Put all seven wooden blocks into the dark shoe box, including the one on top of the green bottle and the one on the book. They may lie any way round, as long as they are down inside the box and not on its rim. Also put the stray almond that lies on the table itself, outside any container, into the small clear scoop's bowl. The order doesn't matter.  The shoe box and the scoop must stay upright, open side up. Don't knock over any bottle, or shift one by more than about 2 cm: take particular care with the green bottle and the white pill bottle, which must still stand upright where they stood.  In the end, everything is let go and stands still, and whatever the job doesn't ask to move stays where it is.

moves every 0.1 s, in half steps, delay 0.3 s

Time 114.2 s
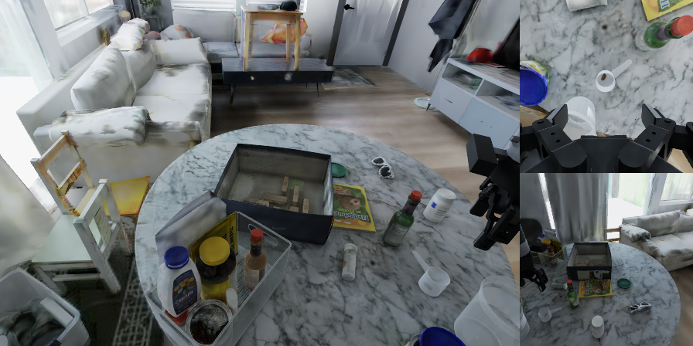C538 R607592332500600500548500588085

done
